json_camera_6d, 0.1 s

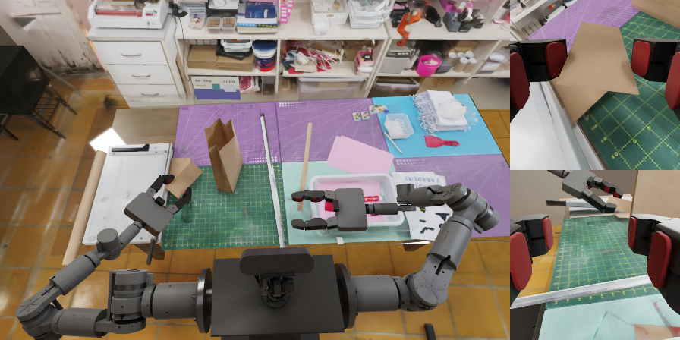R 173 173 1228, -98 4 21, 8 -84 53, 106. L -374 68 1398, 36 -52 77, 75 65 9, 56. Camera 1325, -2 -50 -86
{"right": {"position": [0.173, 0.173, 1.228], "rotation": [-0.197, -0.537, -0.820, 0.084, -0.843, 0.532], "gripper": 0.106}, "left": {"position": [-0.374, 0.068, 1.398], "rotation": [0.549, -0.551, -0.628, 0.755, 0.650, 0.090], "gripper": 0.056}}

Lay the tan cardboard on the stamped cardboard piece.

{"right": {"position": [0.169, 0.170, 1.225], "rotation": [-0.191, -0.533, -0.824, 0.078, -0.845, 0.529], "gripper": 0.106}, "left": {"position": [-0.368, 0.046, 1.420], "rotation": [0.471, -0.603, -0.643, 0.850, 0.506, 0.148], "gripper": 0.045}}
